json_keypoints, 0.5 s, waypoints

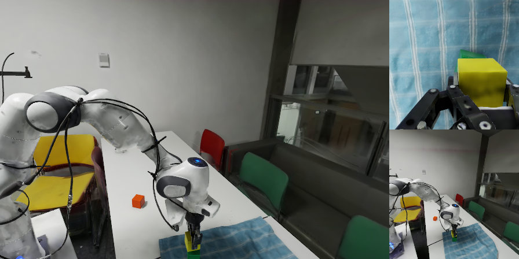R 504 -347 98, -1 1 -100, 43 91 1, 50. Camera 88 -798 749, 63 71 -31, 76 -65 4
{"arm": {"points": [504.8, -348.3, 217.6, 488.9, -378.9, 97.4, 518.9, -315.1, 97.9]}}

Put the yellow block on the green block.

{"arm": {"points": [506.8, -352.2, 201.0, 499.6, -365.7, 81.0, 512.9, -337.9, 81.0]}}
